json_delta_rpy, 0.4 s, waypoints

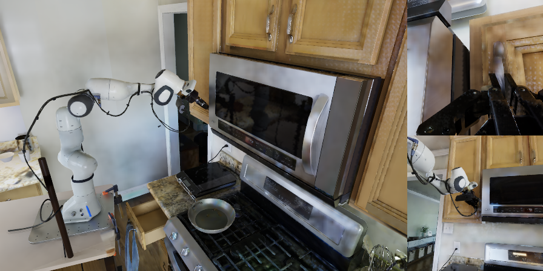R 736 -56 614, 79 -6 -61, 9 100 1, 13. Camera 237 -1375 1078, 30 86 -41, 94 -33 0

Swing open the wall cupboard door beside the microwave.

{"arm": {"position": {"x": -17.8, "y": -0.1, "z": -1.3}, "rotation": {"roll": -0.2, "pitch": 0.6, "yaw": -1.7}, "grip": 0.00}}
